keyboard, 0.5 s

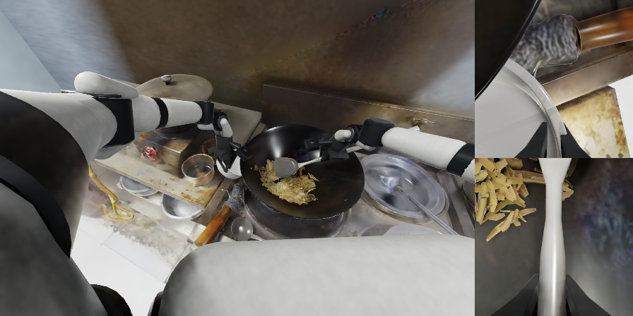R 319 517 474, -12 97 22, -1 -22 98, 16. L -55 505 419, 0 94 -35, -65 -26 -71, 7. Base. Camera 678, -2 73 68, 100 3 0

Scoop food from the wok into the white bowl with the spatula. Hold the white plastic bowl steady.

R> d7 r7 w2 l1 x16 L> x7
